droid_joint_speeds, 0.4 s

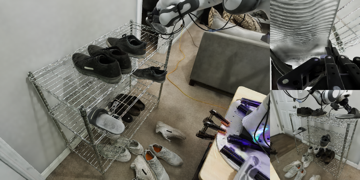R joints -25 52 3 -73 -15 169 34, 842 -351 221, 63 -31 -72, 61 76 21, 6. Camera 205 672 659, 43 -58 -69, -79 -62 2

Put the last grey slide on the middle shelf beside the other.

[0.00, 0.00, 0.00, 0.00, 0.00, 0.00, 0.00, 1.00]
